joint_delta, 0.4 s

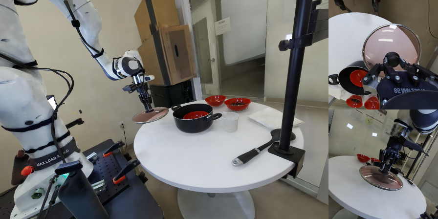R joints 2 9 17 -141 -7 149 25, 448 162 173, -2 -2 -100, -1 100 -2, 45. Camera 128 -522 399, 51 80 -33, 77 -59 -23

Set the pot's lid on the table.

R523585475495433600565460
